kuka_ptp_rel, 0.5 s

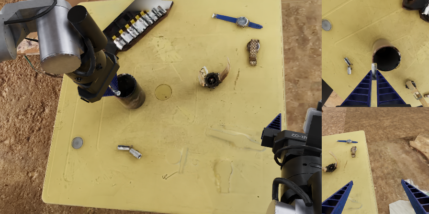R joints 2 -8 2 -120 -14 56 -95, 440 -203 166, 80 16 -57, 18 -98 -2, 103. L joints -62 65 -69 -100 76 73 -48, 362 245 146, 1 5 -100, 100 -7 0, 11. Camera 209 -135 857, 20 32 -93, 40 -89 -22

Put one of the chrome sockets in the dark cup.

L: PTP_REL {A1 0.25, A2 -1.91, A3 1.57, A4 7.45, A5 3.30, A6 -0.96, A7 3.78}
L: GRIP(0.0)
